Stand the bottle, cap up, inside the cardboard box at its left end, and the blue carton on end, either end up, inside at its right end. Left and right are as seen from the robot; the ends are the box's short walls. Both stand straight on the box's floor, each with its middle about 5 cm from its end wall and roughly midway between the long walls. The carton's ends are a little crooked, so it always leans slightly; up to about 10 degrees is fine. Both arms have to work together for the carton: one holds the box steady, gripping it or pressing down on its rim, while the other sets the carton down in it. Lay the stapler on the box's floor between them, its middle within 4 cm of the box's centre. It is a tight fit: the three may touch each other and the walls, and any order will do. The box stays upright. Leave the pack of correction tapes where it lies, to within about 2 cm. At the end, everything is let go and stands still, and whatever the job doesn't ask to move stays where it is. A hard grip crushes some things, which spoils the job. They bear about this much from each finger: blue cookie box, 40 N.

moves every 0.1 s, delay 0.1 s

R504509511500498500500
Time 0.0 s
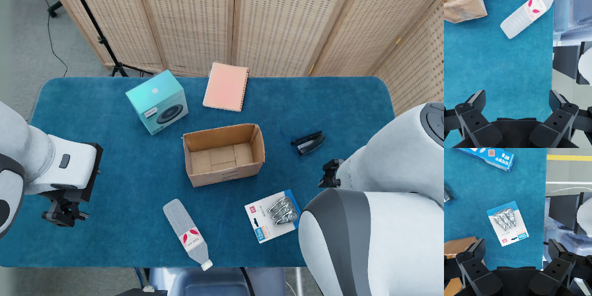C567 R554633272501600495500495400085e551545158 L431633278501600496495496400085e425546163

R508517523500496500500
R511526533500494500500
R515534539498493500500
R518539542497493500500
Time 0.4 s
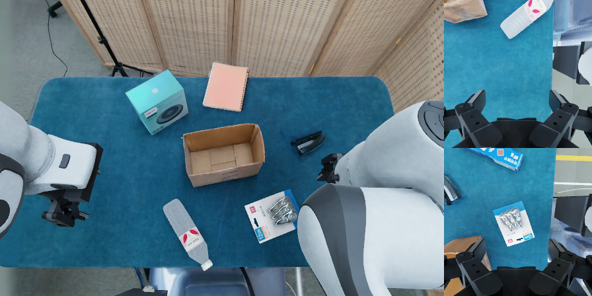C567 R555637278501600499503499400085e551543163 L431633278501600496495496400085e425546163

R516531534496494500500
R516530535497494499493
R517529537497494499493
R518530540498493499493
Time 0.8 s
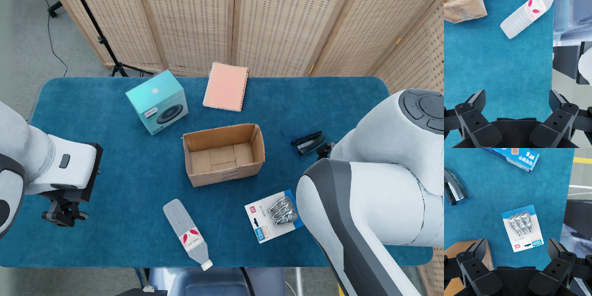C567 R558645288500600499508499400078e553539177 L431633278501600496495496400085e425546163

R517526534498494499500
R517529535498493499500
R518531537498493499500
R518533541498492499500
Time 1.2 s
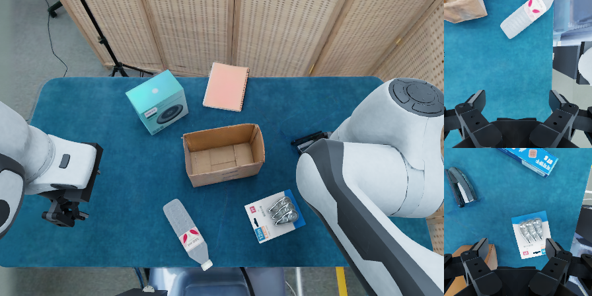C567 R561651297500600499514499401077e553538190 L431633278501600496495496400085e425546163

R516529535498494499500
R516531536498494499500
R516532538498493499500
R517534541499493499500
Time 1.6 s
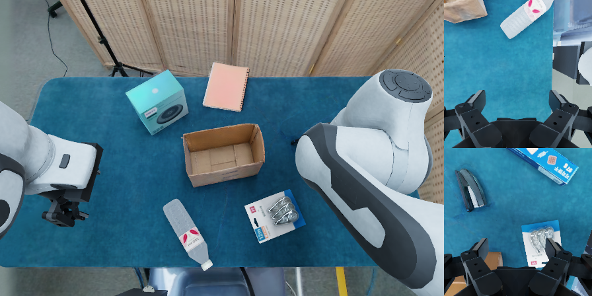C567 R564658306500600499519499402077e554539203 L431633278501600496495496400085e425546163

R515530535499494499500
R515532536499494500500
R515533538499494500500
R516534541499493501500
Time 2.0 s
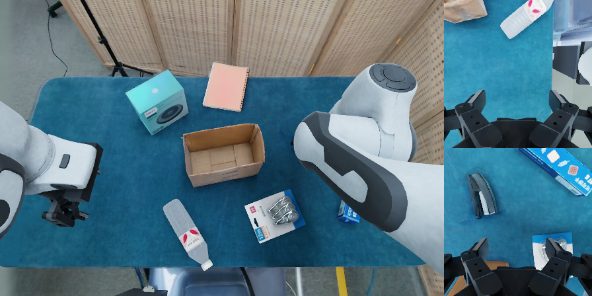C567 R568665316501600500525500403077e555541215 L431633278501600496495496400085e425546163

R513530535499494501500
R513533536499495502500
R513535538499495502500
R513537541500494502500
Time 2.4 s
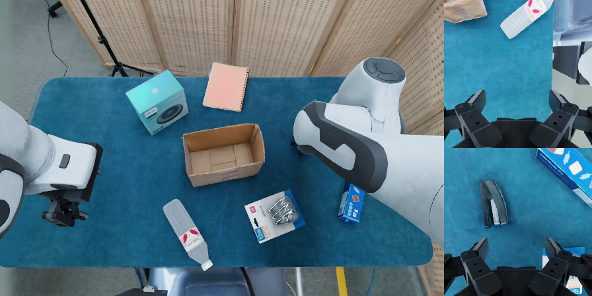C567 R571672325502600500531499405077e556546226 L431633278501600496495496400085e425546163

R511532534500495502500
R509536530499496502500
R507538526499497502500
R505537523500497502500
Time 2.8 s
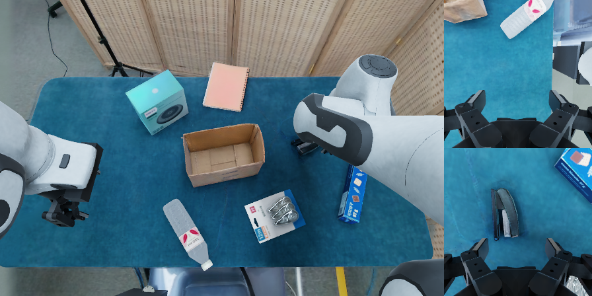C567 R574680333502600500535499406077e557551236 L431633278501600496495496400085e425546163

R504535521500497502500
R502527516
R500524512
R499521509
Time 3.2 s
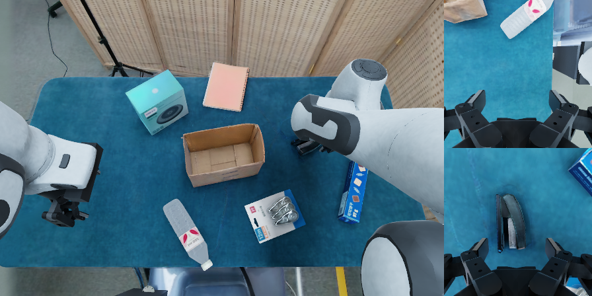C567 R576688337502600499537499407077e558556242 L431633278501600496495496400085e425546163

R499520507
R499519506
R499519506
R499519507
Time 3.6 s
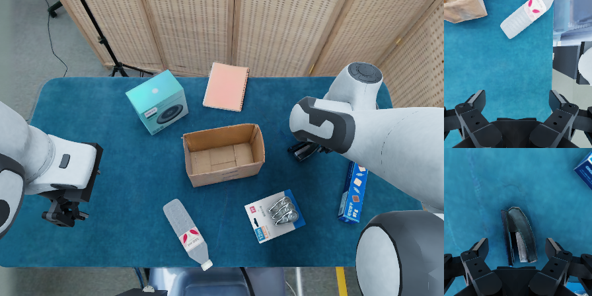C567 R576691337502600499537499407077e558558244 L431633278501600496495496400085e425546163

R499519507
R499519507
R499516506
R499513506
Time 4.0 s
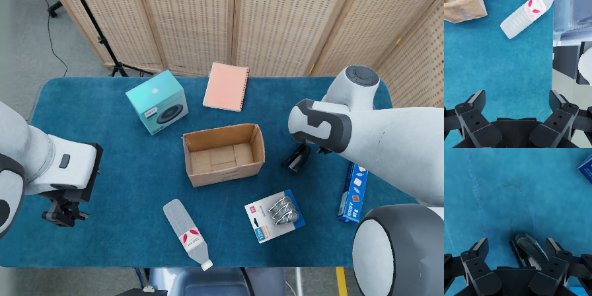C567 R576693337502600499537499407077e558559246 L431633278501600496495496400085e425546163

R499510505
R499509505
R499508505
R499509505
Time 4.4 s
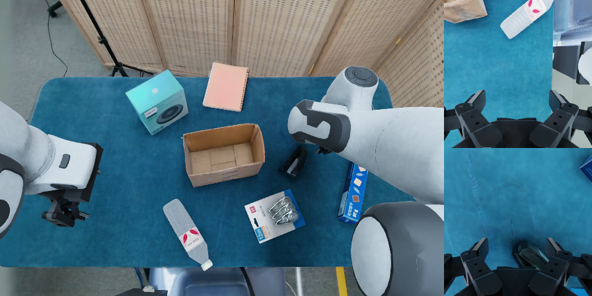C567 R576694338501600500537499407077e558560247 L431633278501600496495496400085e425546163

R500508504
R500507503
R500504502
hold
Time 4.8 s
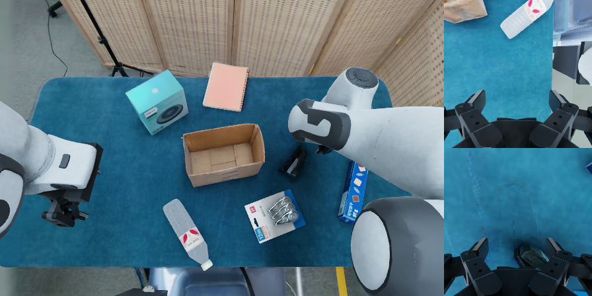C567 R576696338500600500537500407077e559561248 L431633278501600496495496400085e425546163

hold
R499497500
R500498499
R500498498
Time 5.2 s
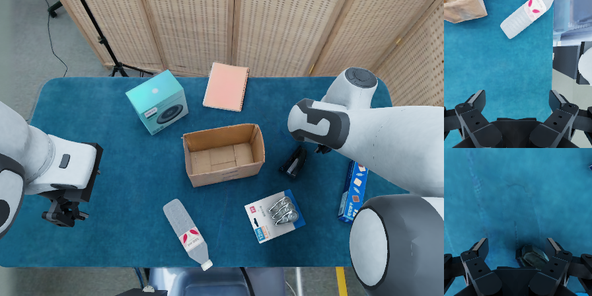C567 R575696339500600500537500407077e559561248 L431633278501600496495496400085e425546163

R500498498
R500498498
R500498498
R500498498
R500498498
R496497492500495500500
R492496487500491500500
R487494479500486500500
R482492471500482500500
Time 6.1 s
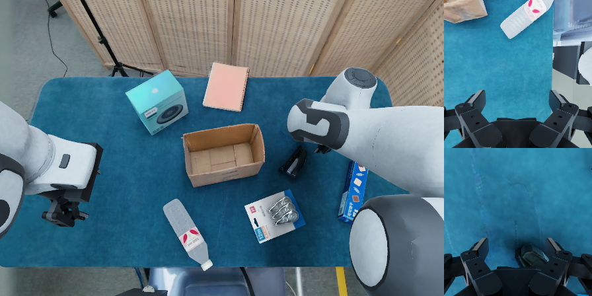C567 R575697339499600499542500409077e559561248 L431633278501600496495496400085e425546163

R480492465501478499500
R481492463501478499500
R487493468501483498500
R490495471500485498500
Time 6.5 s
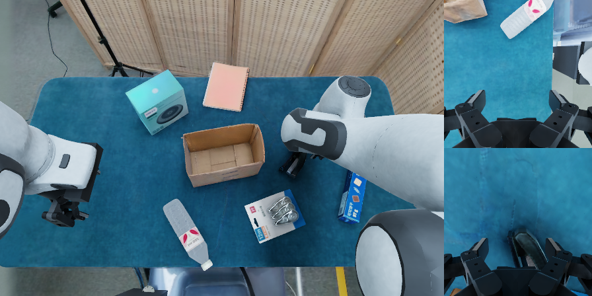C567 R567696331498600499560501420077e558557244 L431633278501600496495496400085e425546163

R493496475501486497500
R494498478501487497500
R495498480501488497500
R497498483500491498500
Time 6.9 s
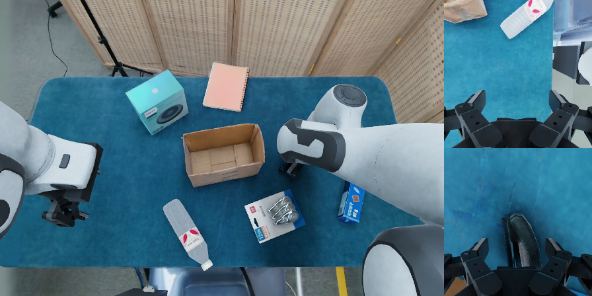C567 R565696326498600500569501427077e558555241 L431633278501600496495496400085e425546163

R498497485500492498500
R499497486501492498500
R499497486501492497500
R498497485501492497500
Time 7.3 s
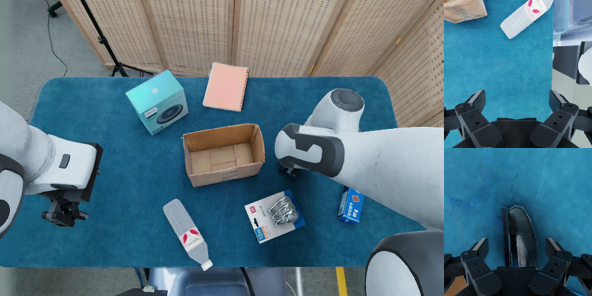C567 R563697324498600499574501433077e557554240 L431633278501600496495496400085e425546163

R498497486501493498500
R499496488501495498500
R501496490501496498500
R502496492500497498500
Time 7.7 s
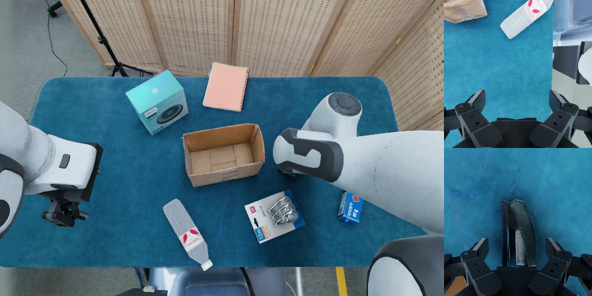C567 R562697322498600499577501436077e557553239 L431633278501600496495496400085e425546163

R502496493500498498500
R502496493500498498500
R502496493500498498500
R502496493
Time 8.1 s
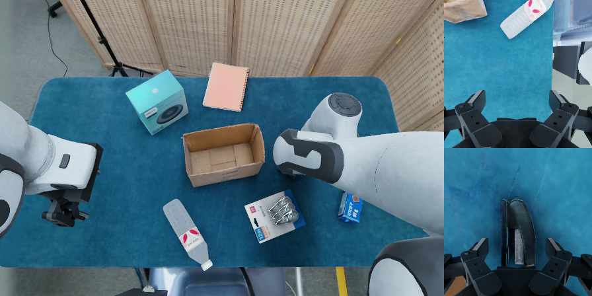C567 R562697321499600499578501437077e557553239 L431633278501600496495496400085e425546163

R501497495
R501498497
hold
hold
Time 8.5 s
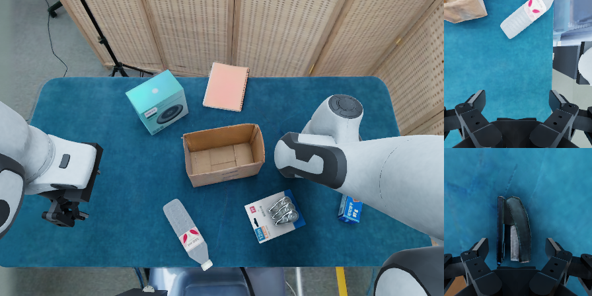C567 R563695320500600499579500438077e558552237 L431633278501600496495496400085e425546163

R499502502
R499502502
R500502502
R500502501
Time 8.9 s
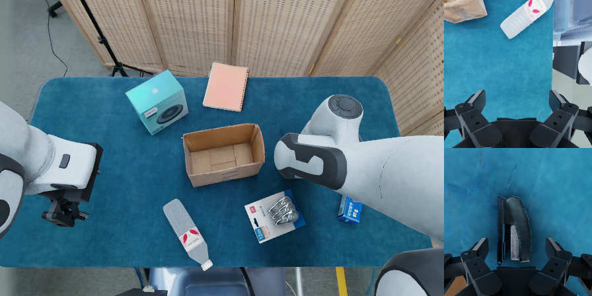C567 R563695320500600500578500438077e557552237 L431633278501600496495496400085e425546163

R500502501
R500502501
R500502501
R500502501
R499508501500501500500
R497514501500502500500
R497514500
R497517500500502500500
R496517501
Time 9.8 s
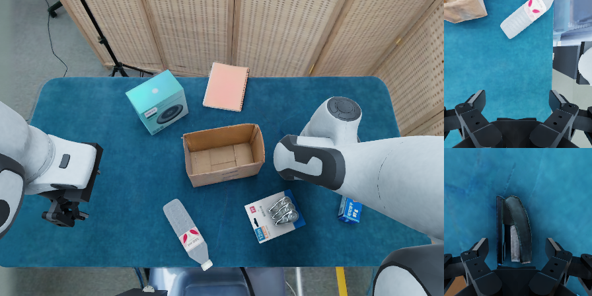C567 R562698319500600500577500436077e558553238 L431633278501600496495496400085e425546163

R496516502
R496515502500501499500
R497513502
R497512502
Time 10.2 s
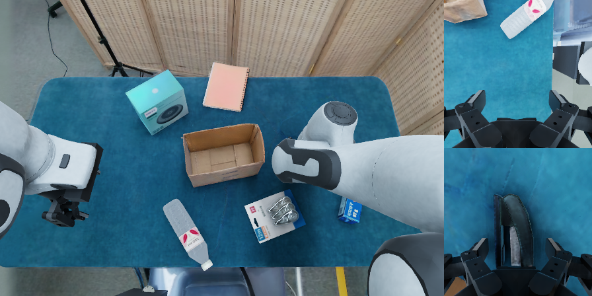C567 R562701319500600500576500435077e558554240 L431633278501600496495496400085e425546163

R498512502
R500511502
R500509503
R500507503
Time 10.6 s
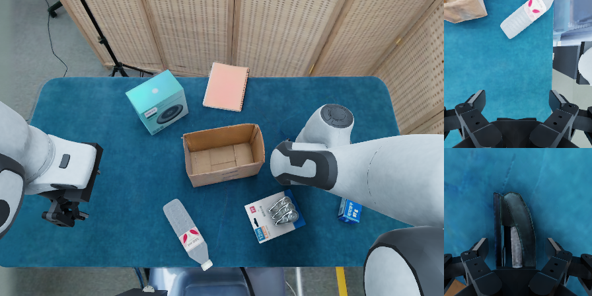C567 R561703319500600500576500435077e558555241 L431633278501600496495496400085e425546163

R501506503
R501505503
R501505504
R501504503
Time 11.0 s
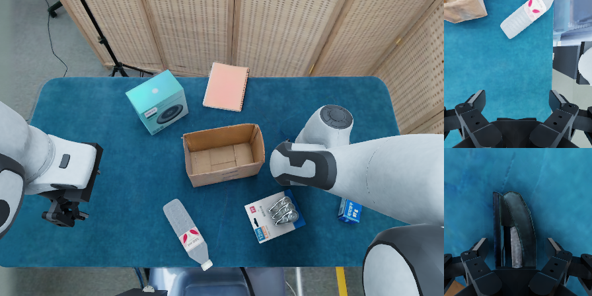C567 R561704319500600500576500435077e558556242 L431633278501600496495496400085e425546163

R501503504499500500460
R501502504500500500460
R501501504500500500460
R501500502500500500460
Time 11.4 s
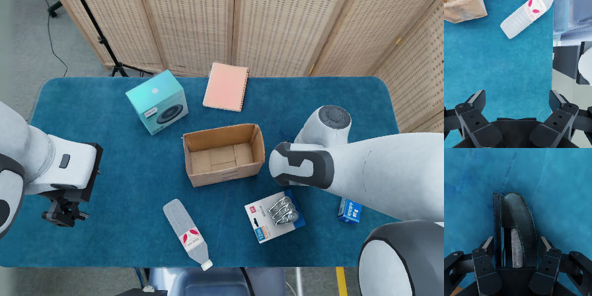C567 R561704320500600501576500435046e557556243 L431633278501600496495496400085e425546163

R500501500499500500460
R500501499499500500460
R500501499499500500460
hold
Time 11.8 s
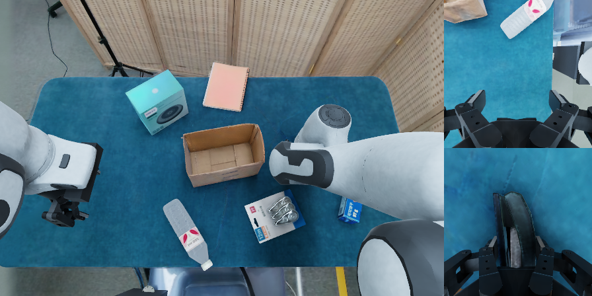C567 R561704320500600500576500435046e557556243 L431633278501600496495496400085e425546163

hold
hold
hold
hold
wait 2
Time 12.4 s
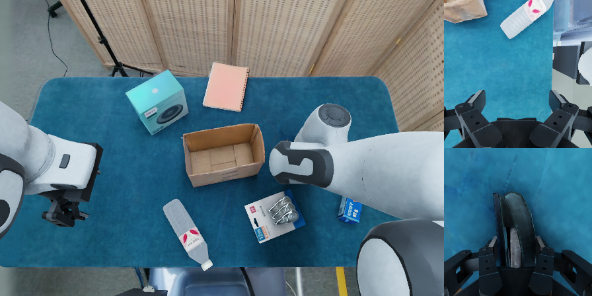C567 R561704320500600500576500435046e557556243 L431633278501600496495496400085e425546163

hold
R499489499
R499478499
R497459499500498501490
R495441499501495501490
R489423499502492501490
R483411497503488501490
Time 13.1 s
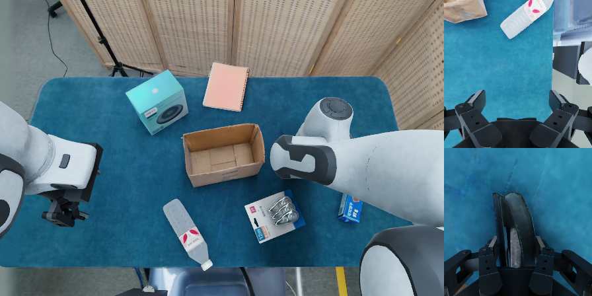C567 R561697321501600497577498437046e556553239 L431633278501600496495496400085e425546163

R484428495503490501490
R479430492503488501490
R475433490502486501490
R466433489502484501490
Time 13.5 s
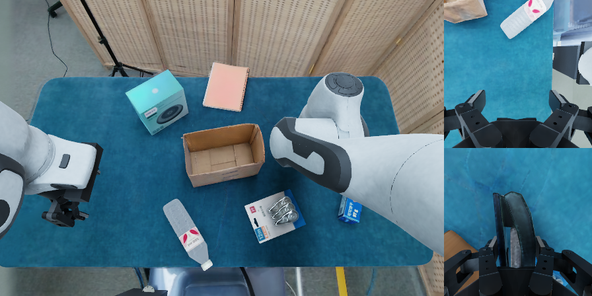C567 R556678322501600498583498445046e554546228 L431633278501600496495496400085e425546163

R459429490502482501490
R452431491502481502490
R447434491502480502490
R448446492502482502490
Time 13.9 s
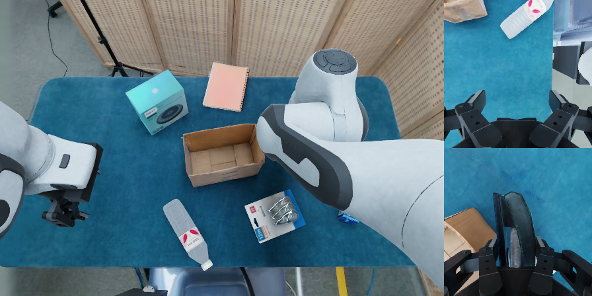C567 R544662322502600498592497460046e551543219 L431633278501600496495496400085e425546163

R449456492502483502490
R456466492502485503490
R457472492501486503490
R456475492501486503490
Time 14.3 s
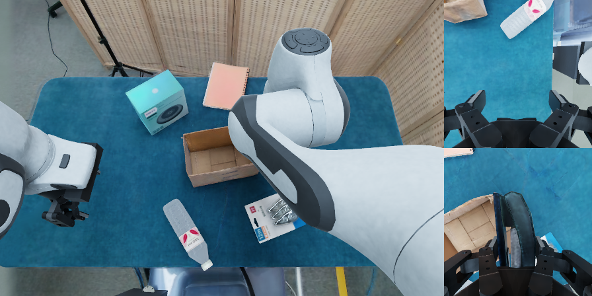C567 R530653321502600499596497474046e549541214 L431633278501600496495496400085e425546163

R456476492501486502490
R453480493501486503490
R451485493501486502490
R457489494501487502490
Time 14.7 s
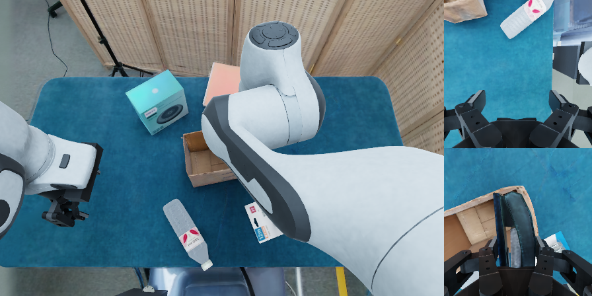C567 R516650320502600500599498486046e547541214 L431633278501600496495496400085e425546163

R464500495500489502490
R473508498500491502490
R480513500500492502490
R486511502501493502490
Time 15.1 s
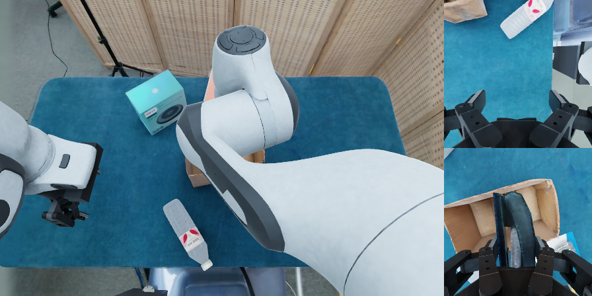C567 R508651318502600499600498492046e545542215 L431633278501600496495496400085e425546163

R490510504502495502490
R493507504503496502490
R495505503503496501490
R496503502503496501490
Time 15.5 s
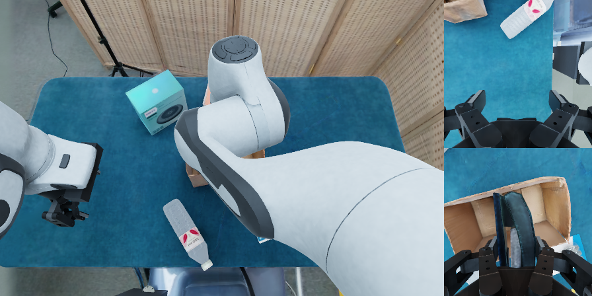C567 R505657319501600498600499494046e544543219 L431633278501600496495496400085e425546163

R497503501503496501490
R497503501503496500490
R497503501503496500490
R498501500504496500490
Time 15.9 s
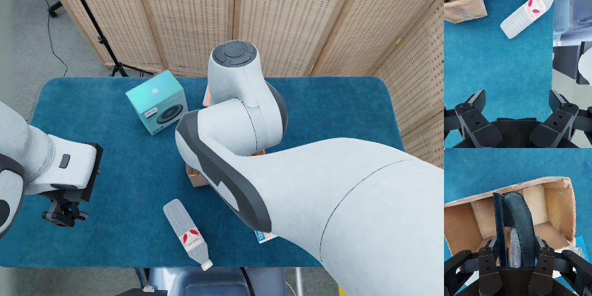C567 R505660319501600497600499495046e544544221 L431633278501600496495496400085e425546163

R498498500504497500490
R498496500504497500490
R499494499504497500490
R499494499504497500490
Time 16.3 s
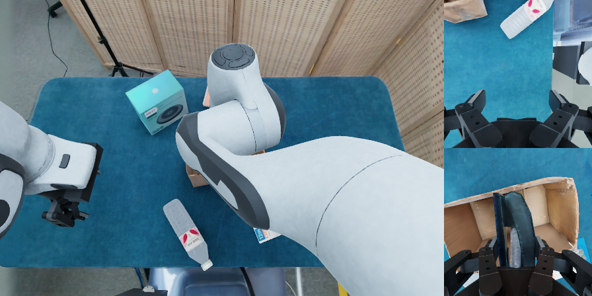C567 R505661319501600497600499495046e544544222 L431633278501600496495496400085e425546163

R499494499503497500490
R500494497503497500490
R501495496
R503495496
